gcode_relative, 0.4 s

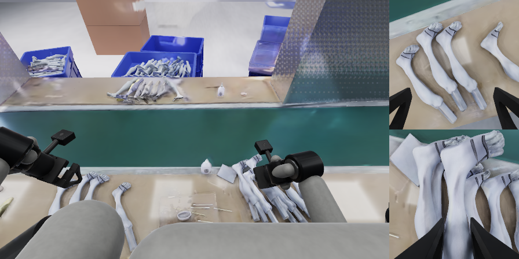R 406 -166 98, 40 9 -91, 23 -97 1, 28. L 365 450 179, 25 -7 -96, -30 -95 -1, 89. Base. Camera 64 61 693, 69 0 -72, 0 -100 0

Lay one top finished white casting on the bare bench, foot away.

T1 G91 G1 X-0.8 Y-45.2 Z11.7 A-0.4 B-0.9 C-2.1 S0.0
M100 (base) 0.4 0.3 0.1
